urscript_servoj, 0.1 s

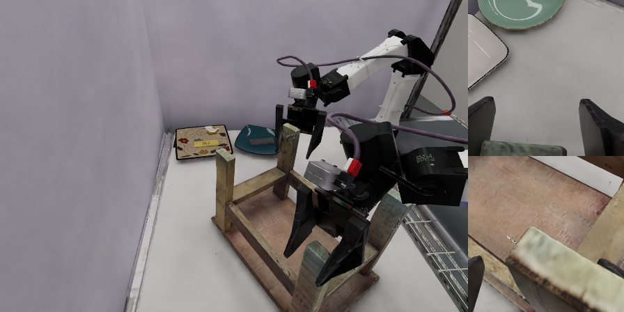R joints 10 90 60 7 -53 -18, 393 -105 208, 41 88 -23, 91 -42 0, 78. L joints -24 97 81 -12 -57 -18, 461 246 256, 79 56 -26, 56 -83 -9, 60. Camera 583 472 644, -5 -79 -61, -100 6 0
servoj([0.1685, 1.5702, 1.0528, 0.1278, -0.9248, -0.3083]) # right
rq_move(21) # right
servoj([-0.4256, 1.6861, 1.4145, -0.2126, -0.9895, -0.3150]) # left
rq_move(75) # left

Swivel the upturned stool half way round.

servoj([0.2255, 1.3459, 0.8544, 0.1739, -0.7812, -0.1934]) # right
rq_move(49) # right
servoj([-0.4242, 1.7899, 1.4743, -0.1293, -0.7838, -0.2747]) # left
rq_move(74) # left
